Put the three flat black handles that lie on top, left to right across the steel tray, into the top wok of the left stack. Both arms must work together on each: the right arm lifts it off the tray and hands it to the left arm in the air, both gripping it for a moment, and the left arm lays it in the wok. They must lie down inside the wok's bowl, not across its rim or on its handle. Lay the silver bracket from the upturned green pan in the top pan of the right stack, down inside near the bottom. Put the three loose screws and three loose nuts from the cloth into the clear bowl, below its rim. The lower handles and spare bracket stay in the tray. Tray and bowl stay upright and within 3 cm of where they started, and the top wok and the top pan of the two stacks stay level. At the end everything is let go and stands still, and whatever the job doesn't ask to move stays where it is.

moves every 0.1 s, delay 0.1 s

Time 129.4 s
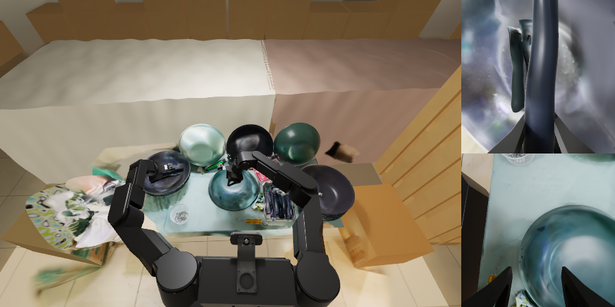C551 R495738393456589488489508599047e578688357 L393757419502592538530536412021e390694330

R510497501 L486528500498498501490
R508497502 L493522501
R507498502 L497515499
R506498501 L495515497
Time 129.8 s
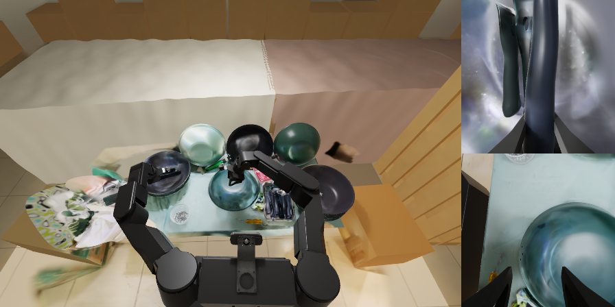C551 R497737393456589488489508599047e579687357 L388766421501592538531536412021e393694334

R507498501 L495516497
R507498501 L496517497
R507498502e505491499 L497516497
R506498502e505491499 L498516496
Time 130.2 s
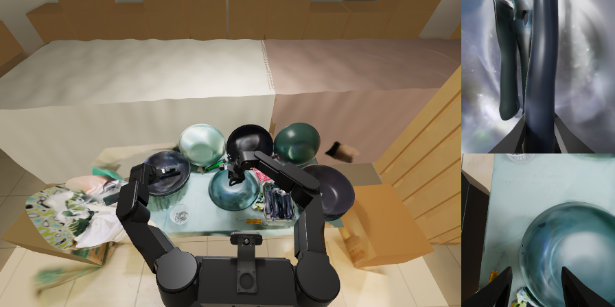C551 R497737393456589488489508599047e580687356 L387769421501592539531536412021e395695336

R507497503 L497515496
R507498502 L496516495
R507499501 L497516495
R507499501 L498513495
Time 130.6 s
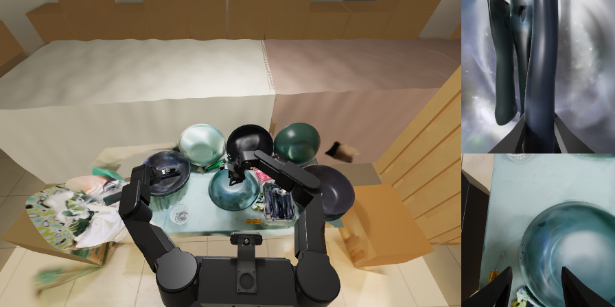C551 R498737393456589489489507599047e580686356 L386772422501592539531536412021e397696337

R505499501 L498510495
R504499501 L499507496
R504499501 L499507496
R504499501 L500506496
